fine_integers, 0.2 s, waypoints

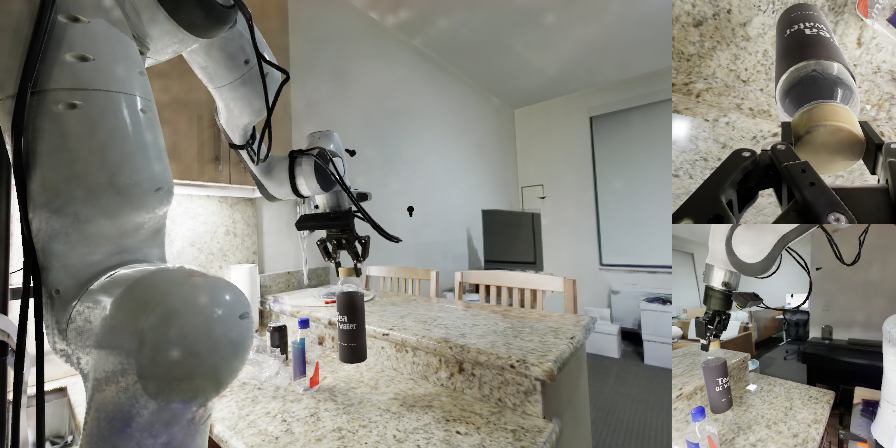R 520 213 472, 31 9 -95, -29 96 -1, 49. Camera -87 -350 569, 71 70 3, 70 -71 -4
52027,21314,47182,-4175,27890,565,4937

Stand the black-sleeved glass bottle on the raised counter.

53269,21725,47817,-4155,27837,585,982
